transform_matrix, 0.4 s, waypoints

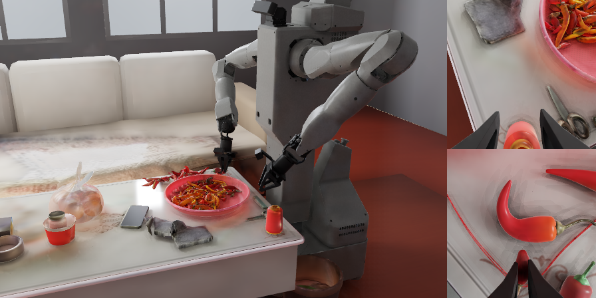R 260 -163 30, 20 32 -93, 76 -65 -6, 9. L 309 368 183, 57 -28 -77, -42 -91 1, 38. Camera 969 1758 886, -32 -88 -34, -94 34 0
right matrix: 0.618 0.760 0.200 0.260 0.693 -0.647 0.318 -0.163 0.372 -0.058 -0.927 0.030; gripper: 0.009
left matrix: 0.702 -0.425 0.572 0.309 -0.323 -0.905 -0.275 0.368 0.635 0.008 -0.773 0.183; gripper: 0.038

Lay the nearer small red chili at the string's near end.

right matrix: 0.621 0.760 0.192 0.257 0.692 -0.647 0.321 -0.162 0.368 -0.067 -0.927 0.019; gripper: 0.007
left matrix: 0.702 -0.424 0.572 0.309 -0.323 -0.905 -0.275 0.368 0.634 0.008 -0.773 0.183
